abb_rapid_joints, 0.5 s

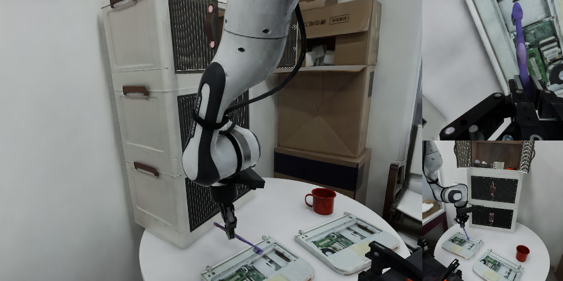R joints 36 53 -18 -112 27 155 -69, 537 141 132, -4 -8 -100, -93 36 1, 13. Camera 18 501 580, 82 -50 -26, -53 -84 -6
MoveAbsJ [36.5,52.6,-18.2,-111.8,27.0,155.3,-69.2], vmax, fine, tool0;
g_MoveTo 12.6;

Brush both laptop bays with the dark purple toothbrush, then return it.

MoveAbsJ [36.3,51.7,-18.0,-112.3,26.1,154.7,-68.1], vmax, fine, tool0;
g_MoveTo 0.2;
